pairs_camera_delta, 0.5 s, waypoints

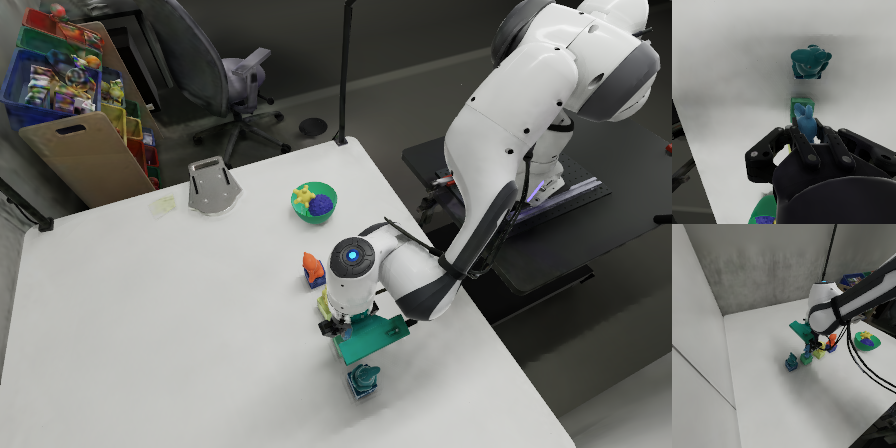R 30 248 773, 2 58 82, -91 35 -23, 33. Camera 894, 0 -59 -81

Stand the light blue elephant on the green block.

position x=-5 y=+0 z=-3 rotation rx=-0.3 ry=-0.2 rz=+0.9 grip=-32
